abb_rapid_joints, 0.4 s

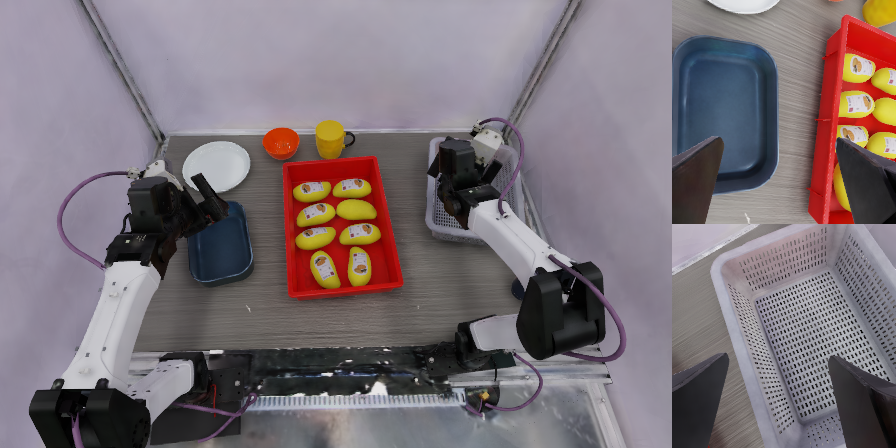R joints 8 75 54 -9 39 27, 384 -345 217, 75 -52 -40, -60 -79 -10, 78. L joints -5 62 54 -27 3 -26, 325 253 229, 82 -12 -56, 13 -91 38, 88. Camera -162 21 923, 52 -6 -85, -11 -99 0
T_ROB_R: MoveAbsJ [7.5,75.4,54.0,-9.1,38.8,26.9], vmax, fine, tool0;
T_ROB_R: g_MoveTo 77.9;
T_ROB_L: MoveAbsJ [-5.0,61.5,54.5,-26.9,2.9,-25.7], vmax, fine, tool0;
T_ROB_L: g_MoveTo 88.2;

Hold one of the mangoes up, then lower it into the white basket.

T_ROB_R: MoveAbsJ [23.9,82.9,69.1,-45.6,30.8,39.6], vmax, fine, tool0;
T_ROB_R: g_MoveTo 77.7;
